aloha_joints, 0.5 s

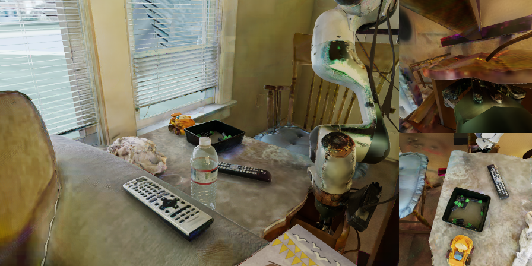R joints -27 80 22 -123 -121 132 115, 249 35 -138, -6 -32 -95, 14 94 -32, 6. Camera 222 786 449, 50 -77 -40, -83 -55 2
[-0.466, 1.401, 0.377, -2.150, -2.112, 2.308, 2.001, 0.07]

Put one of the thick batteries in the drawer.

[-0.427, 1.404, 0.345, -2.135, -2.134, 2.352, 2.049, 0.27]
